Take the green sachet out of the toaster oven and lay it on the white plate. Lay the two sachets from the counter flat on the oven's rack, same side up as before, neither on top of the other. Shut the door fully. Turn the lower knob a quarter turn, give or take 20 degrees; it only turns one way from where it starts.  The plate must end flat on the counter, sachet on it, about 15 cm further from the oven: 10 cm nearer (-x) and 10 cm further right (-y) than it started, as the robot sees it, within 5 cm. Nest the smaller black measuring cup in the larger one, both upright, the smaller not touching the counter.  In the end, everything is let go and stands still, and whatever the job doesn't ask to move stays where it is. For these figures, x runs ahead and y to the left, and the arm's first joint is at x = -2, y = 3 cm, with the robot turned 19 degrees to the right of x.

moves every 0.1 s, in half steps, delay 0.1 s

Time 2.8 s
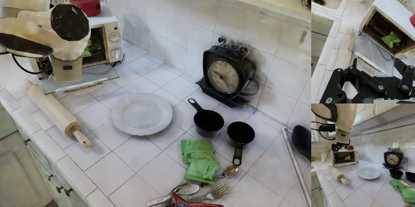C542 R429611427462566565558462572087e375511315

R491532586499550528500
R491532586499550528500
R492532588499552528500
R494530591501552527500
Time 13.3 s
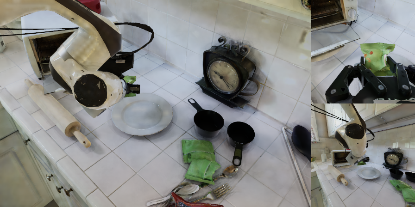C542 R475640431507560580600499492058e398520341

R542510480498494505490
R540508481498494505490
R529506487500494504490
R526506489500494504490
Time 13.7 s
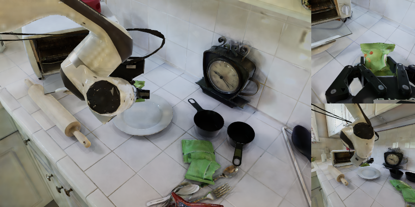C542 R482641426507561579600499492058e401521342

R521506489500494504490
R519504490500494504490
R518504491500494504490
R516502492500494504490
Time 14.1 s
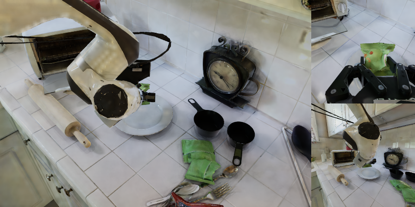C542 R486642424508561579600498492058e402522342

R515502494500494504490
R513502495500494504490
R512502493501494506490
R507502496501494506490
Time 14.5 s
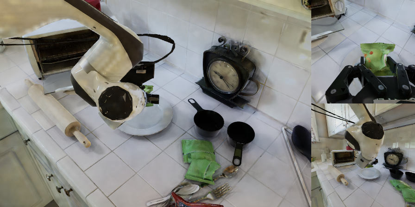C542 R489643422508561578600498491058e404523343

R504502498501494506490
R499502503500494504490
R497500504500494504490
R496500505500494504490
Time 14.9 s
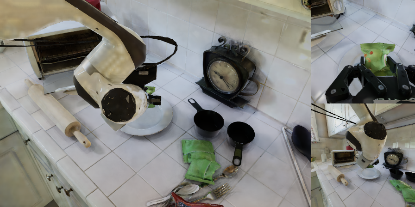C542 R490643421508561578600498491058e404523343

R496498505500494504490
R497498504502496504490
hold
hold
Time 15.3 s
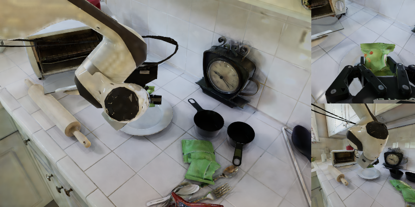C542 R489643422506561579600500493058e405524343

hold
hold
hold
hold
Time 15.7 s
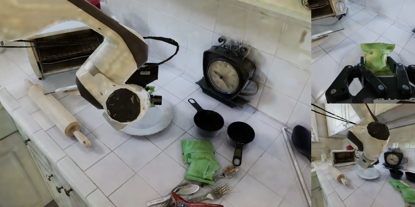C542 R489643422505561579600500494058e405524343

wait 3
R499524498
R499544498
R500546500
R503550501
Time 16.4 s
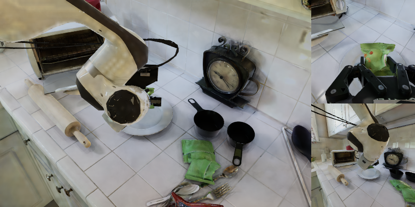C542 R489645422504562579600501494058e406524343

R506544503
R507538505
R508530507504500495490
R508524507504500495490
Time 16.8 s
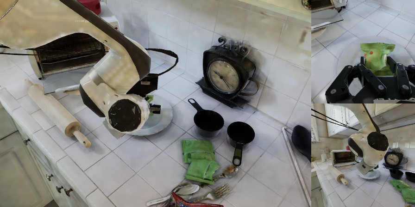C542 R488652421503563578600503494058e409527346

R508520507503500494490
R507518505503500494490
R507518505503500494490
R506520503503500494490
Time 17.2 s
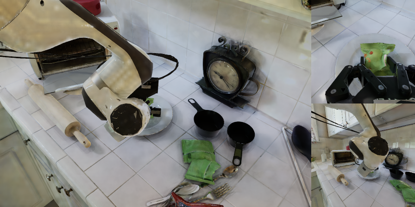C542 R488656421503563578600503494058e411529348

R506516503503500494490
R506512503505500493490
R506506503505500493490
R506500503505500493490
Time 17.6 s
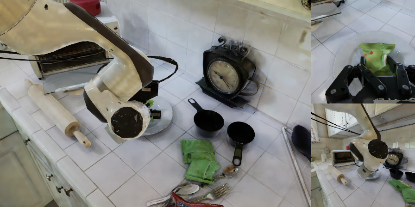C542 R488658421503563578600503494058e412530348

R506498503504500495490
R506498503504500495490
R504500503
hold
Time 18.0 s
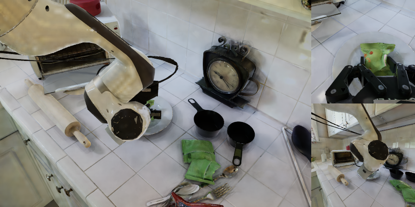C542 R489658422503562578600502494058e412530348

hold
R500502500499500498529
R500500500500500500529
R500498500500500500529
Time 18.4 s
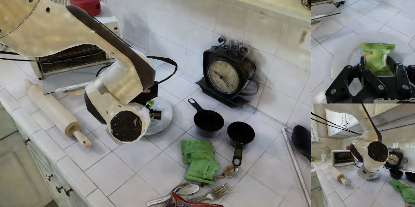C542 R489658422504561579600500494062e412531349

R500498500500502500522
R500500500500502500513
hold
hold
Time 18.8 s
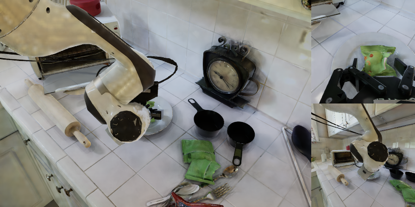C542 R489658422505561579600501494087e412531349

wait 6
R497474486
R498448474
R501430463
R501418452
R512422442495502503473
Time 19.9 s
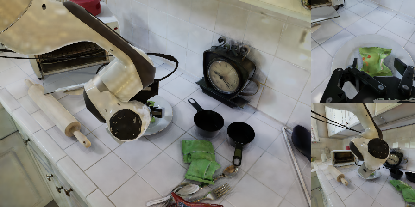C542 R491654421506560580600499494087e411529347

R521434437494504506473
R537452433492506506475
R550468433490508507485
R557480433489508508495
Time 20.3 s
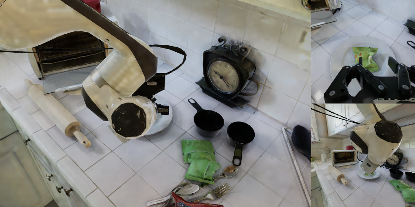C542 R496645412508562578600498491062e408525341

R566486437490508510500
R571488442491508509500
R574492443491508509500
R575496444491508509500
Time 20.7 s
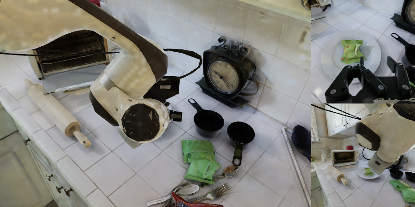C542 R506643403512565575599498486060e410525339

R577500445491506509500
R577500445490506510500
R579500444490506510500
R579500444490506510500
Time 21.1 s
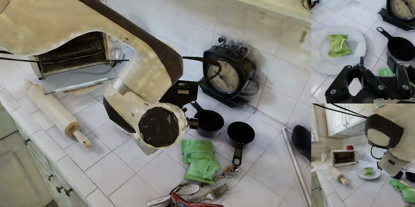C542 R517642394515568572598498482060e413527339

R580500446491506509500
R579500444490506510500
R579502444490508510500
R579502444490508510500
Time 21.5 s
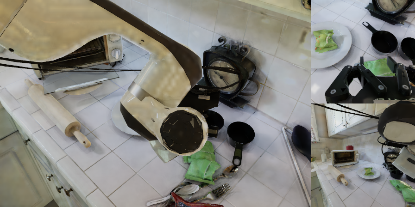C542 R527641386518570569597498478060e417529339

R577502445490508510500
R579502444490506510500
R579500444490506510500
R576502446490506512500
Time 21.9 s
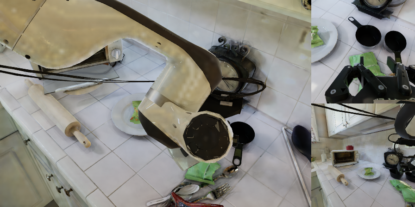C542 R539640377521573565596497472060e423534338

R568502453490506512500
R558504460490504512500
R539506475491502509500
R530506480493502508500
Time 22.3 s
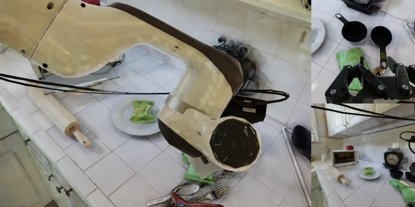C542 R549639370522575562595498469060e428538338

R525506482493502508500
R522504482494500510500
R519502481494500510500
R517502482494500510500
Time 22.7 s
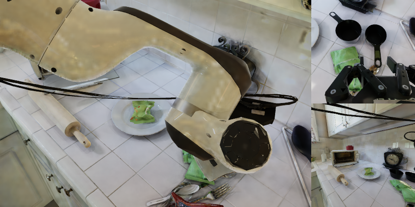C542 R553639368523576561595497468060e430541338

R516502483494502510500
R514502484494502510500
R514502484494500510500
R509502486494500510500
